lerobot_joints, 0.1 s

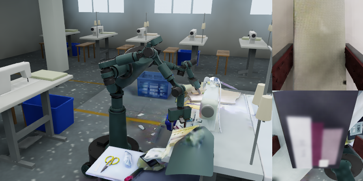R joints 58 103 78 66 23 44 37, 708 -244 12, -1 1 -100, -70 -71 0, 86. L joints -16 54 -25 -105 135 -107 87, 663 413 51, 37 29 -88, 62 -78 0, 48. Base. Head 5 60. Camera 1147 -1646 806, -45 82 -34, 88 48 0
{"right_j1.pos": 57.6, "right_j2.pos": 103.3, "right_j3.pos": 78.5, "right_j4.pos": 66.4, "right_j5.pos": 22.6, "right_j6.pos": 43.9, "right_j7.pos": 37.2, "right_grip.pos": 99, "left_j1.pos": -16.3, "left_j2.pos": 53.9, "left_j3.pos": -24.6, "left_j4.pos": -105.0, "left_j5.pos": 135.2, "left_j6.pos": -107.5, "left_j7.pos": 86.7, "left_grip.pos": 56, "forward.pos": 0.0, "left.pos": 0.0, "turn_left.pos": 0.0, "pan.pos": 5.0, "tilt.pos": 60.1}

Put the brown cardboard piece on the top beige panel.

{"right_j1.pos": 57.1, "right_j2.pos": 103.3, "right_j3.pos": 78.4, "right_j4.pos": 66.1, "right_j5.pos": 22.9, "right_j6.pos": 43.8, "right_j7.pos": 36.6, "right_grip.pos": 94, "left_j1.pos": -15.9, "left_j2.pos": 53.9, "left_j3.pos": -24.4, "left_j4.pos": -105.0, "left_j5.pos": 135.5, "left_j6.pos": -107.1, "left_j7.pos": 86.6, "left_grip.pos": 47, "forward.pos": 0.0, "left.pos": 0.0, "turn_left.pos": -0.1, "pan.pos": 5.0, "tilt.pos": 60.0}
